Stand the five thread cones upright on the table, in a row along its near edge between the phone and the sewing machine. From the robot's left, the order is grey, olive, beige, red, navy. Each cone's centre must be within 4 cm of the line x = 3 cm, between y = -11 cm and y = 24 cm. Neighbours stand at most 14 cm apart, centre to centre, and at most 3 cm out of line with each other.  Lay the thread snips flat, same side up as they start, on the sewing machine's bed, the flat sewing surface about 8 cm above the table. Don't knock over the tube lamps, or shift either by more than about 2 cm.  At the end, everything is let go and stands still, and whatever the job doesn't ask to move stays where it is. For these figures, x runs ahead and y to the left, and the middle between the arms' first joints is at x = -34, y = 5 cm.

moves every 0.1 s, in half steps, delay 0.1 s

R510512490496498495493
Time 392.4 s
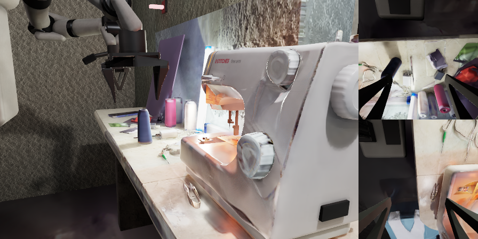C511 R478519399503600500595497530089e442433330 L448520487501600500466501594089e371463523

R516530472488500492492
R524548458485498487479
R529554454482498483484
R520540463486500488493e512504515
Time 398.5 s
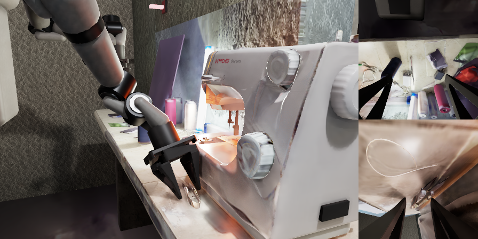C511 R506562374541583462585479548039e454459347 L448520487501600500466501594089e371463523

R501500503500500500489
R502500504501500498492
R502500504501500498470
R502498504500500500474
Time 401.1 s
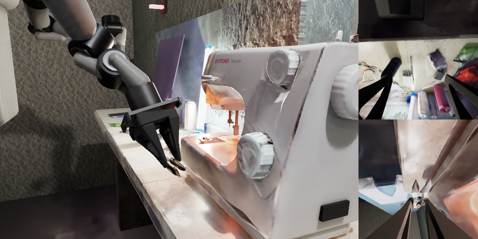C511 R498541361541583462585479548022e445438334 L448520487501600500466501594089e371463523

hold
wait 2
R501498506502494501490e497496498
R505488525502480501490e493486496
R505474547501462503490e489472495
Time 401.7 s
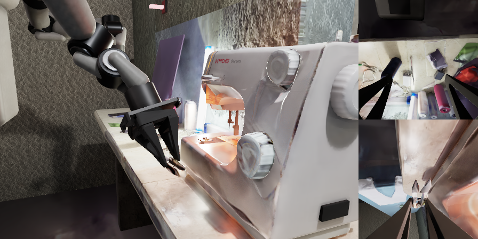C511 R498541363542584465583480551022e444437334 L448520487501600500466501594089e371463523

R502464564497446505490e485462494
R492458565491438506490e478456493
R481456557485436504490e474454492
R470460545481438504490e471456493
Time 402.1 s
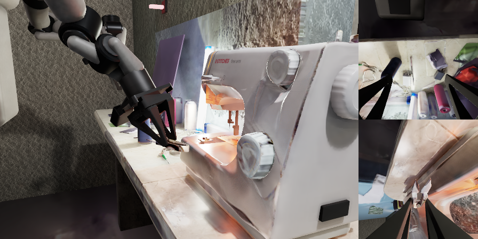C511 R496535376550585481557485581022e441430333 L448520487501600500466501594089e371463523

R469466532481446504490e471462493
R474472516482460502490e476470493
R488480504486476500490e483482496
R497492498494492498490e492492497
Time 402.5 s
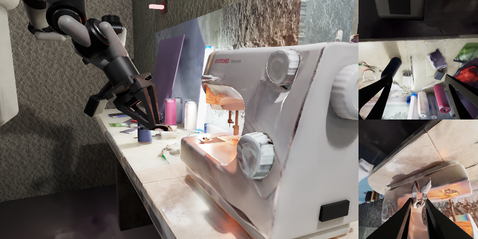C511 R489529383552585489525497597022e437424331 L448520487501600500466501594089e371463523

R503496495
R502500494
R505496496
R505496496
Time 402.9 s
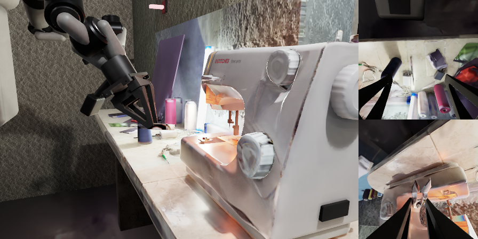C511 R488529383552584489522499597022e436423331 L448520487501600500466501594089e371463523

R505498496
R504498498
R503498499
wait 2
R507502500498496499490e502500501
R523504501499490497490e507502504
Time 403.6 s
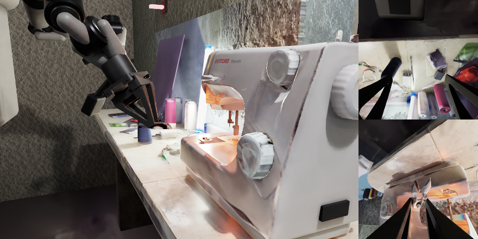C511 R489529383553584489522499597022e436423331 L448520487501600500466501594089e371463523

R542512502500480493490e513504509
R563514504501470491490e520508513
R573516511501462491490e526510518
R576518508501458491490e529512522
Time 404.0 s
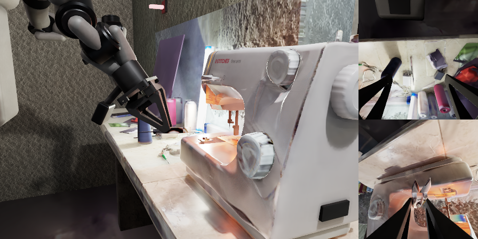C511 R498531381558581496508499600022e438424333 L448520487501600500466501594089e371463523

R573520506499456494490e532512524
R569518501498456499490e531512526
R564514498498456503490e531512526
R552514492497460508490e528512526
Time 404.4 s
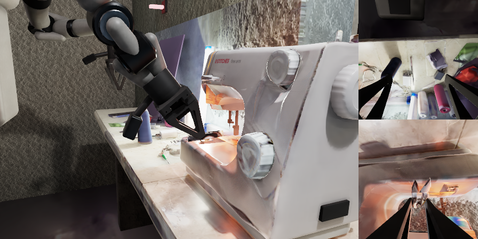C511 R513534380560579514478500598022e443426337 L448520487501600500466501594089e371463523

R542512488496466509490e526512525
R532508488495472511490e524512526
R524504490498478511490e520510521
R516502494499484509490e515508517
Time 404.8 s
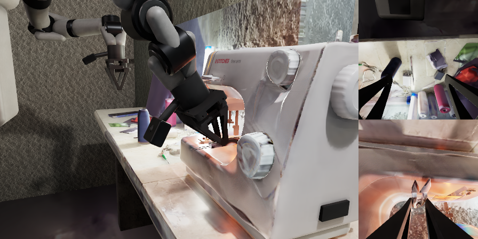C511 R522536375551583523457501590022e448428341 L448520487501600500466501594089e371463523

R510502500498492506490e511506512
R501502506499496504490e505504506
R499502509
R498502506
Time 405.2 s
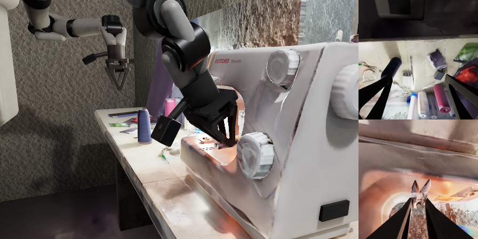C511 R524535373548584525453501588022e449428343 L448520487501600500466501594089e371463523

R498502506
R498502506
R498502506
R499502504
R499502504
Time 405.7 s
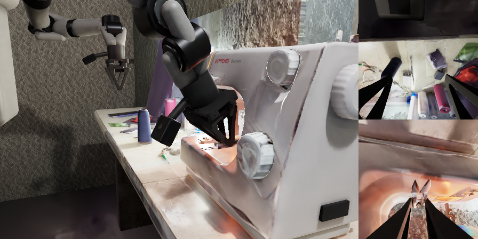C511 R524536374547585525452500588022e450428343 L448520487501600500466501594089e371463523

hold
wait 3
R503502502
R507502504
R510504507
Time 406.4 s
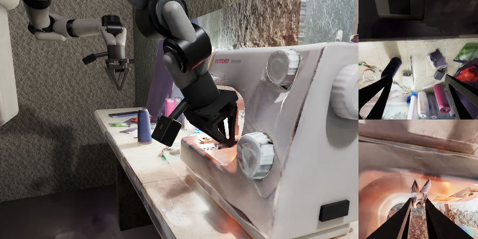C511 R524536374547585525452500588022e450429344 L448520487501600500466501594089e371463523

R507504504
R505504503
R505504503
R508504506
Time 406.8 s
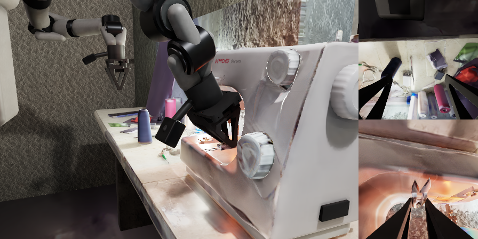C511 R526537375547585525452500588022e451430345 L448520487501600500466501594089e371463523

R505502506
R505504506
R507504504
R508504506
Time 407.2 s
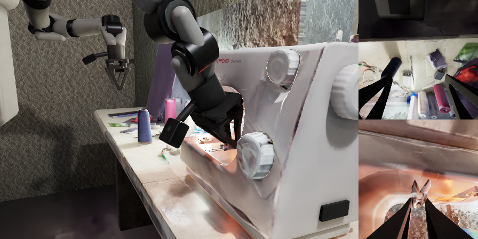C511 R527537376547585525452500588022e452431346 L448520487501600500466501594089e371463523

R505504503
R502506501
R500508500
R500508500
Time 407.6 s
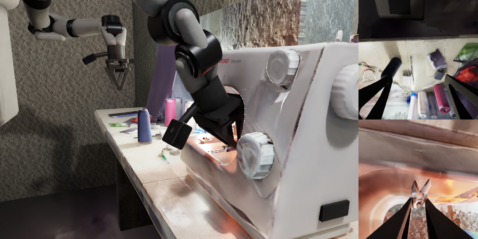C511 R528538377547585525452500588022e453432347 L448520487501600500466501594089e371463523

R501506503
R502506501
R502506501e498512492
R502506501e498512492
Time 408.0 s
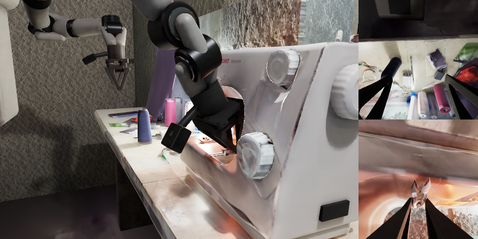C511 R528540377546585525452500588022e453433347 L448520487501600500466501594089e371463523

R496510499
R495514487
R498510489
R500500500500500500490
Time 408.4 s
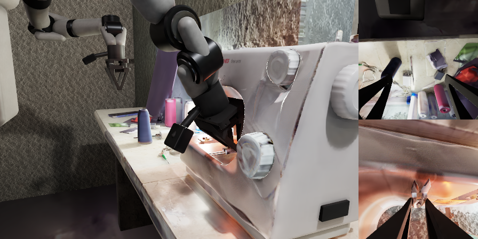C511 R529540379546584527451499587022e453434346 L448520487501600500466501594089e371463523

R500500500
hold
R498502496
R497502493500500500520
R497502493500500500520
R499502497500500500517
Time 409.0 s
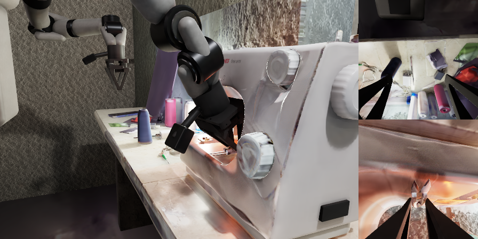C511 R529540379547584527451499587030e453435346 L448520487501600500466501594089e371463523

hold
hold
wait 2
R479488488
R460478477
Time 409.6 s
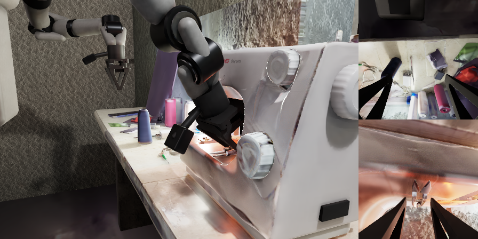C511 R528540379546584528451498587039e452434345 L448520487501600500466501594089e371463523

R443454456
R449428443
R452414439499504494500
R452414439
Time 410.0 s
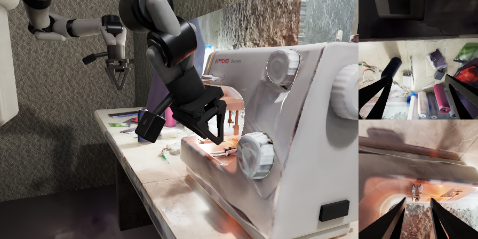C511 R516532372545585528450498587039e444425338 L448520487501600500466501594089e371463523

R459428450
R467442460
R482468480
R493488496
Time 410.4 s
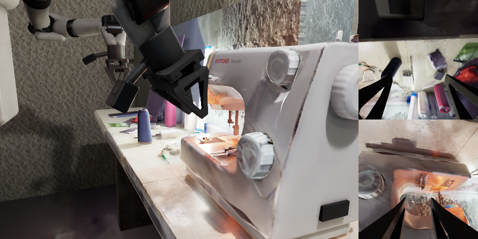C511 R509519363547584527451499587039e432416332 L448520487501600500466501594089e371463523

hold
hold
R497502501
R496502499
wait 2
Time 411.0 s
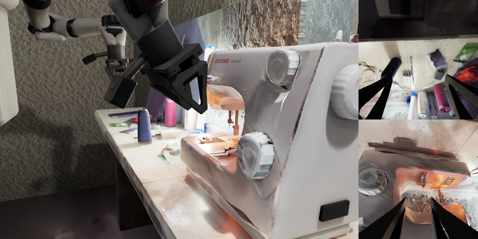C511 R508518362547584527452499588039e430415331 L448520487501600500466501594089e371463523

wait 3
L500502500e500500500
L504508498503498499500e501502498
L508518496505498496500e504504498
L514526493507498493500e505506496
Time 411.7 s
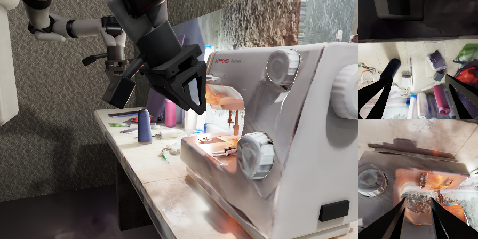C511 R508518362547584527452499587039e430415331 L448522487501600501465499594089e371463523

L521526487507498490500e508508496
L523528480509498487500e511510495
L529526479511500483500e511510495
L532524474509502480500e512510493
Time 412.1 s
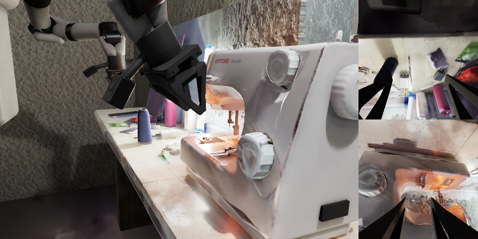C511 R508518362547584527452499587039e430415331 L451529485507599509463494593089e372464522

L538518473509502477500e512510493
L540512467507504476500e512510493
L541506460506506473500e513508495
L543498459506508470500e512508493
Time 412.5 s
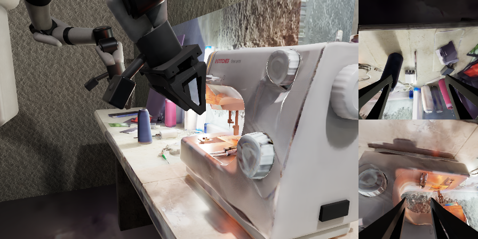C511 R508518362547584527452499587039e430415331 L457535480521597515464493593089e374466521

L541490458503508471500e512508493
L539486457502508472500e512506493
L534484458502510475500e511506495
L529480461500510478500e508504496
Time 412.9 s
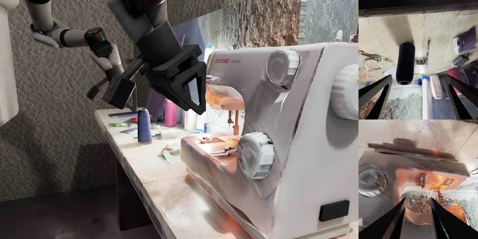C511 R508518362547584527452499587039e430415331 L463535473539590517468496595089e376467520

L523480470498506482500e507502497
L515486479498504489500e504502498
L509492487e504502498
L508492491
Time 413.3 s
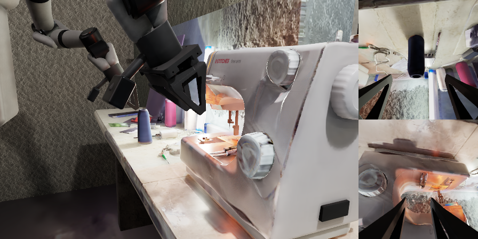C511 R508518362547584527452499587039e430415331 L466533469547587516471498596089e377467519

L506494492
L504496493
L504496493
L504496493
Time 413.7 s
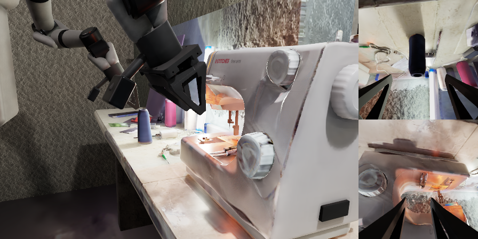C511 R508518362547584527452499587039e430415331 L466532468548586516471499596089e377467519

L502498497
L501498498
hold
hold
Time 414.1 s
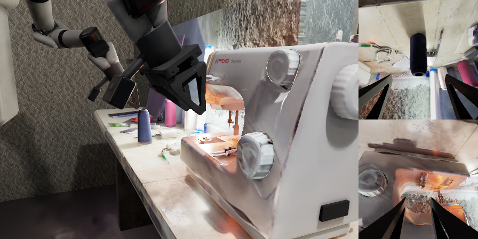C511 R508518362547584527452499587039e430415331 L467532468548586515471499596089e377468519

L511516502e506512495
L532552510e517538485
L543586515e525558474
L535576509e522550474
L512538496e510526485
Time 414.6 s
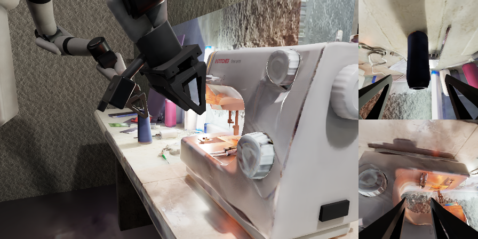C511 R508518362547584527452499587039e430415331 L473542470550585516471499596089e380474516

L502510497
L498504499
L497504501
L497504501
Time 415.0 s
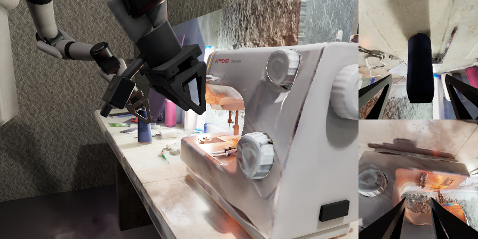C511 R508518362547584527452499587039e430415331 L475544470549586515471499596089e382476515

L497504501
L497504501
L497504501
hold
hold
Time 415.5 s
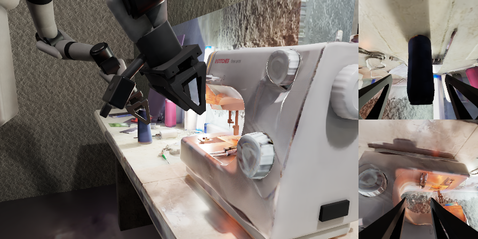C511 R508518362547584527452499587039e430415331 L474545470549586515472499596089e381477515

hold
hold
L496500502500500500460
L491500503500500500460
L491500506500500500460
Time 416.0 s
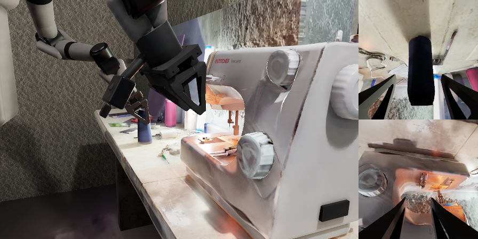C511 R508518362547584527452499587039e430415331 L474545469549586515472500596066e381477515

L494500508503500499460
L496502509503498499461
L496502509502498501463
L496500509502498501463
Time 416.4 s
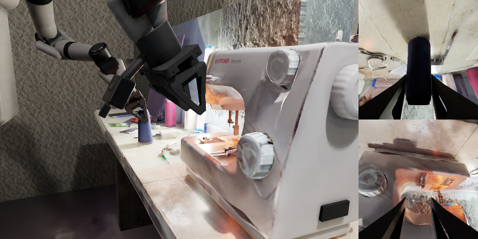C511 R508518362547584527452499587039e430415331 L474545469550586514472500596038e381476515

L494502508502498501463
L496482507
L499462504
L517444492
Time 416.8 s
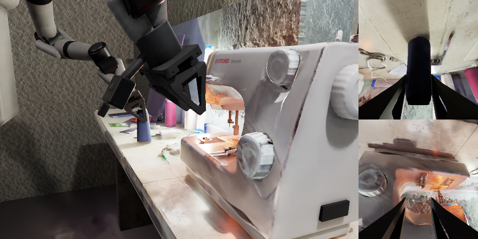C511 R508518362547584527452499587039e430415331 L472543469549586514472500596038e381475515

L538432490e540468505
L547438481e546476500
L547448474
L526476486
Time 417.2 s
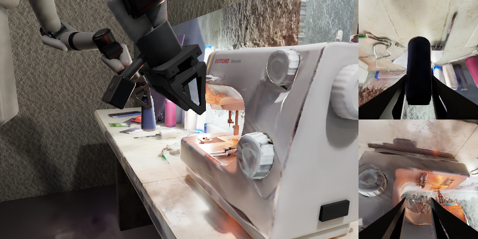C511 R508518362547584527452499587039e430415331 L478533467549586515471499596038e386471517

L510490490
L505494496
L505494496
L505494496
L507494497
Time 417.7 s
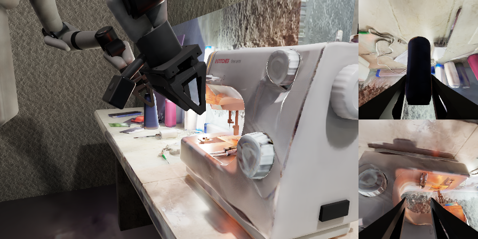C511 R508518362547584527452499587039e430415331 L479531466549586515471500596038e388471516

L505496496
L504498498
hold
hold
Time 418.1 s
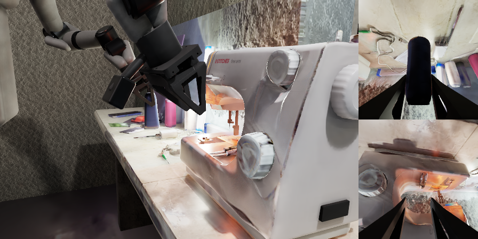C511 R508518362547584527452499587039e430415331 L480531466549586515472500596038e388471516

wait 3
L503504488500502500490e507504497
L510512456497510501490e525514485
L516524412493520503490e546526471
L521528369492528502490e566534453
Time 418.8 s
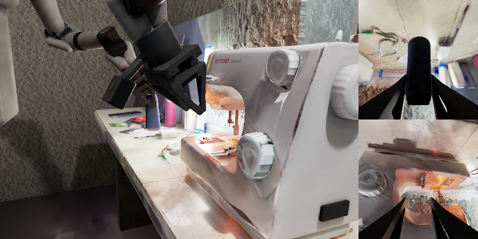C511 R508518362547584527452499587039e430415331 L481533461548587512475500597038e392473513

L523522339494536498490e581534441
L517514323496542495490e586526430
L508508324499544494490e584516426
L501502346502542494490e576506428
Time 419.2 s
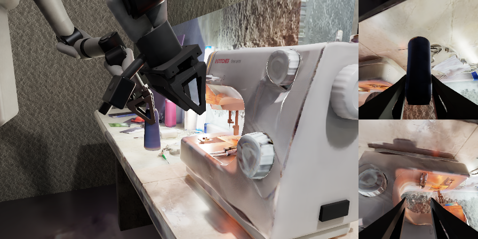C511 R508518362547584527452499587039e430415331 L483539430548588498499502600038e406478502

L498496378503534492490e559500441
L500494425503522492490e536498462
L501496470502510497490e516498484
L500500493
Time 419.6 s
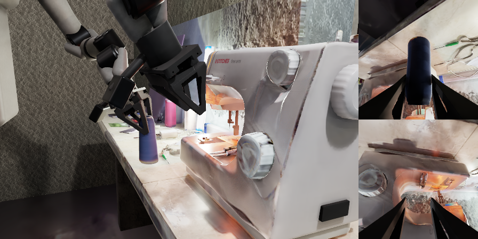C511 R508518362547584527452499587039e430415331 L483539410550586490519500598038e417479492

hold
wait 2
L497510498
L497518498498502499490
L497526498
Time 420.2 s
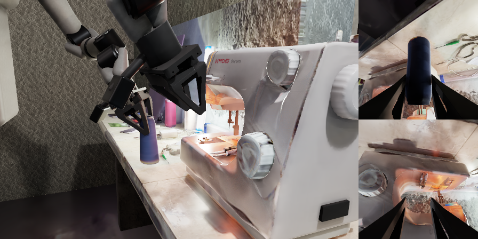C511 R508518362547584527452499587039e430415331 L484539410550586490520499598038e417479492

L498526499
L495522497
L497512493
L497506493
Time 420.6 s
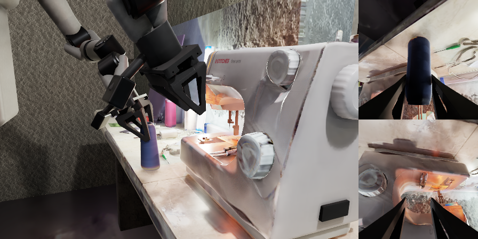C511 R508518362547584527452499587039e430415331 L484543410551586490520499598038e417480491

L498506496
L496504495498500499520
L498504496498500499520
L498502496498500499518
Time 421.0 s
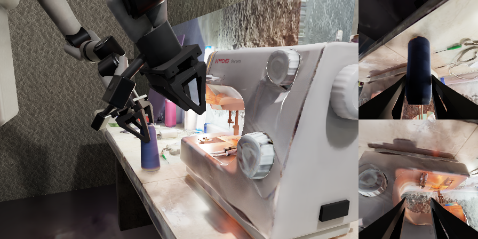C511 R508518362547584527452499587039e430415331 L484544410551585490520499598045e417480491

L496502495499500502505
L495502497
hold
L497504501
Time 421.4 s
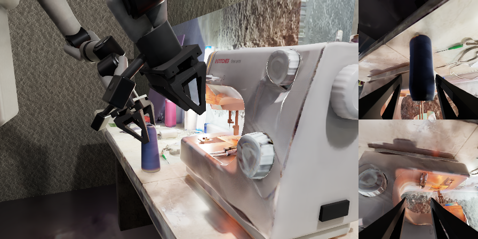C511 R508518362547584527452499587039e430415331 L484544410551585490520499598056e417481491

L491486503
L484468506
L488442518
L497432539
